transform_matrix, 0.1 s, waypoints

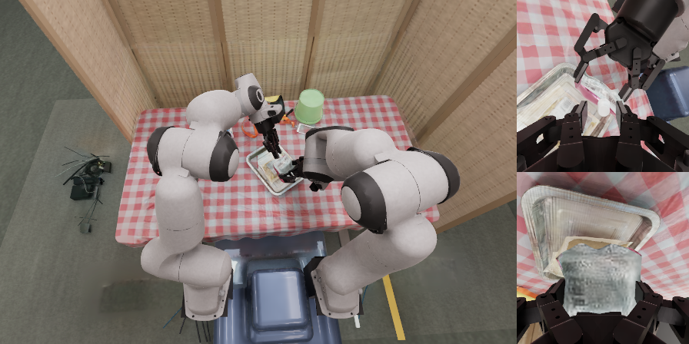R 414 -78 107, 39 58 -71, -79 61 7, 76. L 462 -36 168, -56 -39 -73, -83 28 49, 35. Camera -134 43 1132, 46 0 -89, -2 -100 -1
right matrix: -0.480 -0.786 0.390 0.414 -0.532 0.614 0.583 -0.078 -0.698 0.072 -0.713 0.107; gripper: 0.076
left matrix: -0.014 -0.825 -0.565 0.462 -0.875 0.283 -0.392 -0.036 0.483 0.489 -0.726 0.168; gripper: 0.035

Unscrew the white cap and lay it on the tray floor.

right matrix: -0.479 -0.791 0.381 0.415 -0.544 0.608 0.578 -0.078 -0.689 0.069 -0.721 0.108; gripper: 0.037
left matrix: -0.012 -0.825 -0.566 0.462 -0.875 0.283 -0.394 -0.035 0.485 0.490 -0.725 0.170; gripper: 0.000
